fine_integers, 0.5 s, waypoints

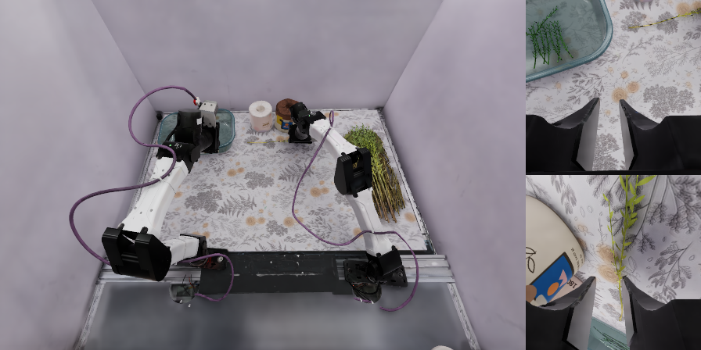R 552 -5 39, 48 4 -88, -88 -5 -48, 29. L 348 271 230, 81 -10 -58, -13 -99 0, 22. Camera -145 41 850, 51 7 -86, 9 -100 -3
55153,-530,3909,-19922,18680,-4666,2854,34835,27124,22951,27350,-1798,14182,2238

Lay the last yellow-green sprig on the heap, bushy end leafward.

55152,-586,1784,-20151,18849,-4619,2876,34832,27132,22961,27350,-1799,14182,2292
